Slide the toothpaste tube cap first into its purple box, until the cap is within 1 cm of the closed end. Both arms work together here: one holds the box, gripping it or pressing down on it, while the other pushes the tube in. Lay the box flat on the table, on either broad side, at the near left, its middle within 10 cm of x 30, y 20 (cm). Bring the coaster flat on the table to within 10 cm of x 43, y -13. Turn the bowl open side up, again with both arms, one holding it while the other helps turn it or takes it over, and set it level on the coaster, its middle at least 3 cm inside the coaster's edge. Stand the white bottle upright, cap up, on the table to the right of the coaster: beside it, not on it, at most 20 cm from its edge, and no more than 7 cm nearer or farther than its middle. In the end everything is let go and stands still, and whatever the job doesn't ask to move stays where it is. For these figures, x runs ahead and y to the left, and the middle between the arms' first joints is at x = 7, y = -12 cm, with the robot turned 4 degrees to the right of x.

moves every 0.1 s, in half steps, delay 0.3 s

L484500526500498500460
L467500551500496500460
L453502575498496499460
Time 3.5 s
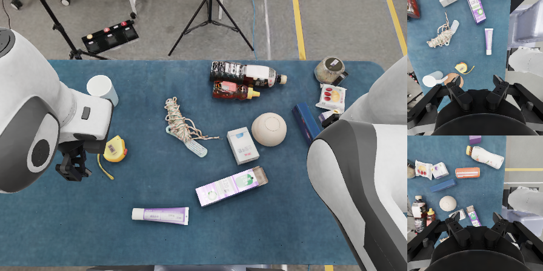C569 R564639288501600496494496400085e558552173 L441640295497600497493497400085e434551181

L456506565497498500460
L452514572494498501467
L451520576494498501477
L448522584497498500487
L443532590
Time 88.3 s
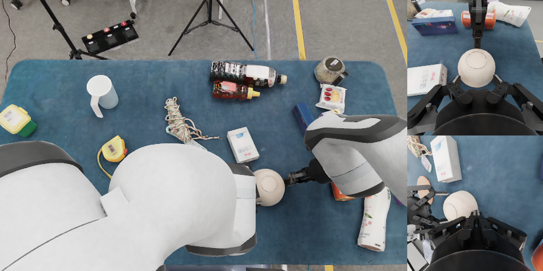C569 R566704292457590493588544517001e567550238 L542705288564576513519500402084e470559246

R459514490 L534516502
R456512488 L534514502
R454508486 L536510500
R453502485 L538506500
R454486484 L540500499
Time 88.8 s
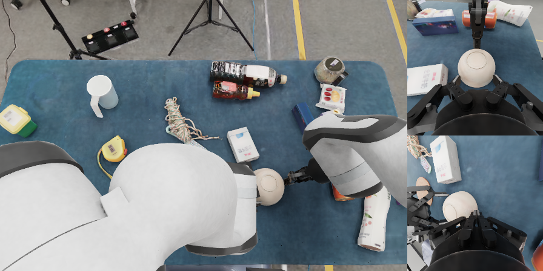C569 R566704292458590494589543517001e566550237 L541705288563577513519501402084e470559246

R454472484 L541492500
R451454481493500502499 L542488498498500493500
R449442480493498505499 L545484498497500487500
R445434476492498507499 L547480496499502476500
R439430474491498508499 L548476495502502466500
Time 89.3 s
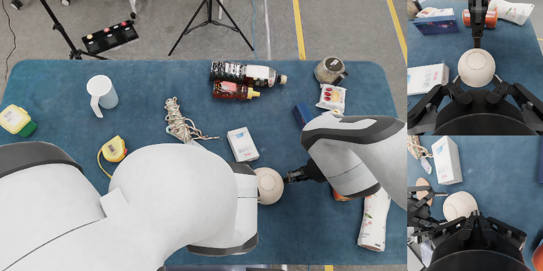C569 R565703293459591495589541517001e565549235 L541705289562577514520502402084e470559246

R440434472491498505499 L542478493504502457500
R456442478494500501499 L515484494507502459500
R467450481 L495484496509500461500
R469456481 L490482497509500461500
R469460481494500498499 L488480496507500462500
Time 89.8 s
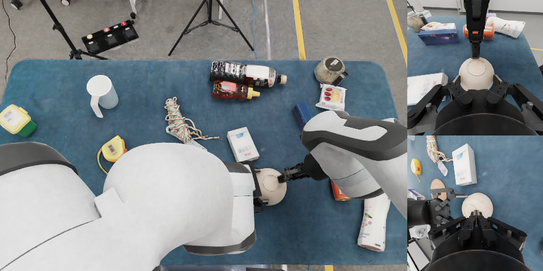C569 R557691291453588493586547518001e563546224 L547701288575565514519499402084e469559246

R468460482494500501499 L489480494507500462500
R467462484493500505499 L489486491507500462500
R466462485492500507499 L489492491506500464500
R461466484494502508499 L490504490504502473500
R456470485494502508499 L490514490503502480500
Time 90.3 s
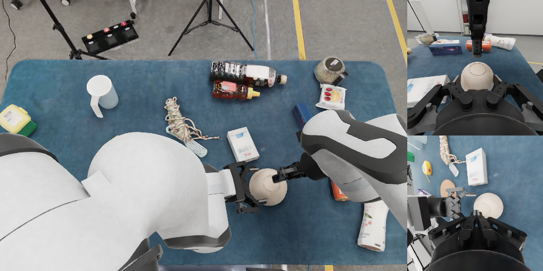C569 R551683290450586492585550518001e562544214 L545697289588544518520500402084e467559250

R447478486494504511499 L494520488500504487500
R442484486494504511499 L497524487498504493500
R442490486494504511499 L500524487498506496500
R444492486494504511499 L502524488497506497500
R450494488495504506499 L503522490497506497500
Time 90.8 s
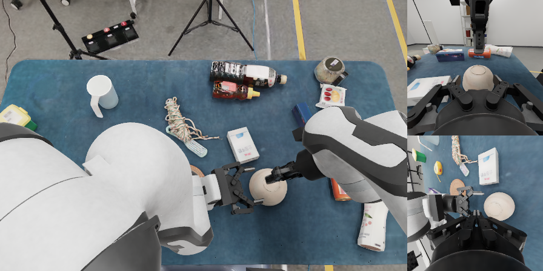C569 R543678288444582490580557517001e561544210 L543696289592532521522501402084e466561253

R458494489495504503499 L503522490497506497500
R465488490 L506524489498506499500
R469482491 L508524491500506497500
R479468494 L509526492498506496500
R485458496 L511526493497506497500
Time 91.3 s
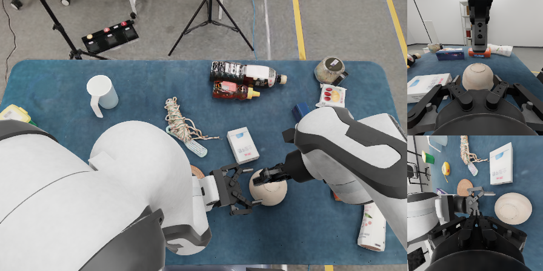C569 R535676286439579488577562517001e561544208 L542698289592532521522501402084e467562255

R491462495 L511524493497506497500
R501464496 L509522495497506497500
R509472495497502495499 L509518495497506497500
R516476493495500493499 L509516495498506499500
R521480494495502493499 L509516495498506499500
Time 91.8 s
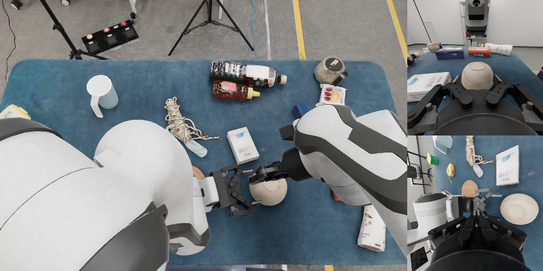C569 R532670287438577490576563516001e560544203 L542699288592532521522501402084e467563256

R522482495495502493499 L508514493
R522482498495502493499 L507512495
R521482499495502493499 L504508498
R520484501495502493499
R517488501494502495499
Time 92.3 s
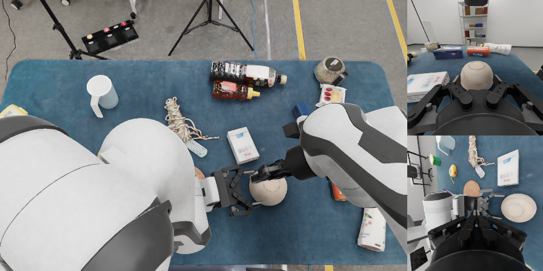C569 R534666286438578490576563517001e560544198 L543701287593532519520500402084e468565257

R514492501494502495499 L500496500
R513496500494502495499 L498494499
R512498502494502495499 L498496499
R512498502495502493499 L498496499
R512498502495502493499 L498496499
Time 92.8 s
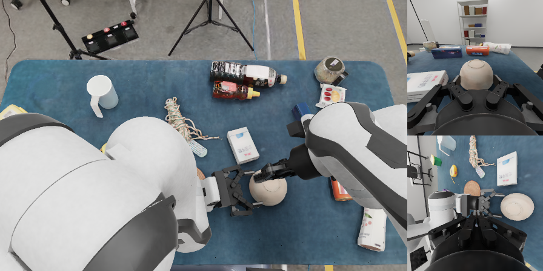C569 R535664286438578490576563517001e560545196 L543702288593531518519500402084e469566258

R509498502495502496499 L498496499
R504498501 L498496499
L498496499
L498496499
L498496499
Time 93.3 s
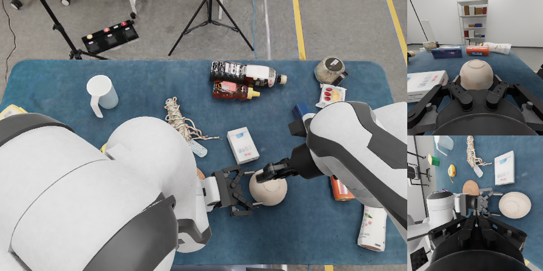C569 R536664286440579489578561515001e560545196 L543702288593531518519500402084e469566258

R497502500 L498496499
L498496499
L497498497
hold
hold
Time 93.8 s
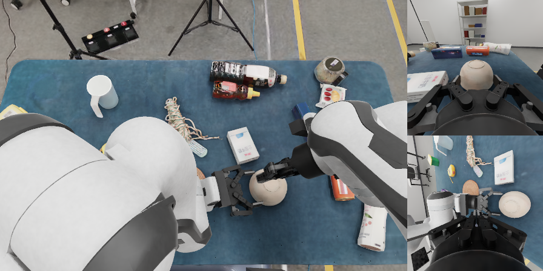C569 R536664286440579489578561515001e561545196 L544702288593531518519500402084e469566258

hold
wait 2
R524520509501500496499 L486494499498500506500
R546538516502500491499 L473488496497500513500
R554544523503500490499 L468486495496500515500
R567554525503500487499 L473484496494500523500
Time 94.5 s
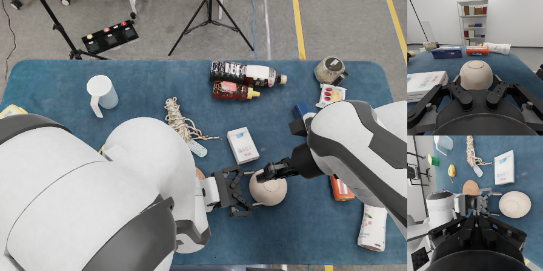C569 R536664286440579488578561514001e561545198 L543701287593531518519500402084e468564257

R574560526504498488499 L480484497492500529500
R568556524504498488499 L488486496490500528500
R574558523506496489499 L498484490489500532500
R578562521506496489499 L502486488488500534500
R570554518506496489499 L504488488488500531500
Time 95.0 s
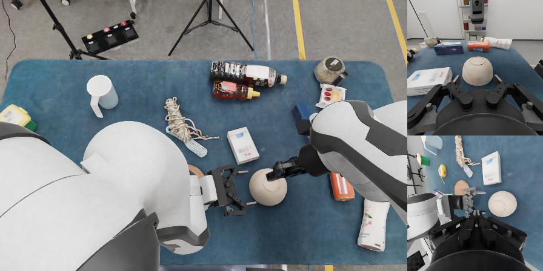C569 R547672289446583489582555513001e562544205 L537700288588544519520502402084e465560252

R574558516506496489499 L506488492488500531500
R573556515506496489499 L507490495489500532500
R568552514505496491499 L505494497491500531500
R551540510503496493499 L508494496492500522500
R545534508505496494499 L509496495492498519500
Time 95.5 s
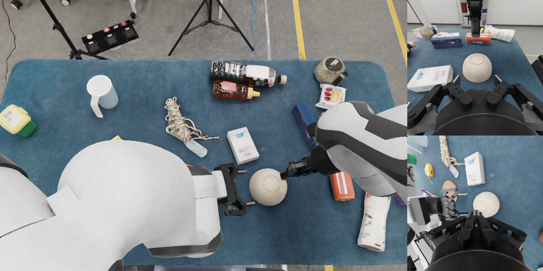C569 R558681291452587490586549514001e564544215 L535698287578561516519501402084e462555244

R539530509505496494499 L507500495491498518500
R539528506505496494499 L507500495492498517500
R536526503504496495499 L509498495493498515500
R533524504504496495499 L511498496494498513500
R530522504505498497499 L511498496494498513500
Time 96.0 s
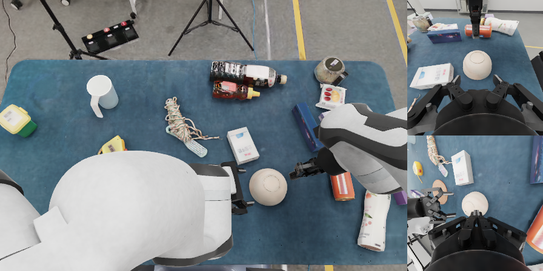C569 R566687293456589491588545515001e565545221 L535697287570570514518501402084e462553241

R527520504505498497499 L511498496493498512500
R526518503 L511498496494498511500
R526518503 L511498496494498511500
R522514502 L511498496495498509500
R517512501 L512498494497498507500
